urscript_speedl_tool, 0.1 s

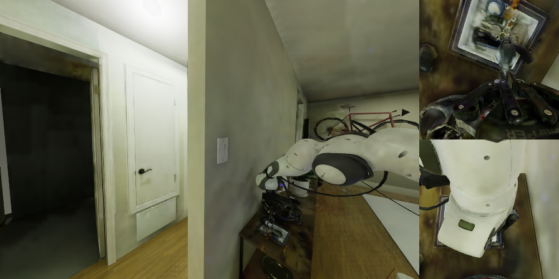R 434 566 784, 0 100 -1, -91 1 42, 9. Camera 643, 0 6 100, 100 -1 0

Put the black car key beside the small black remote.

speedl(in_tool([0.056, -0.100, 0.010, 0.01, 0.00, 0.03]), a=5)
rq_move(254)
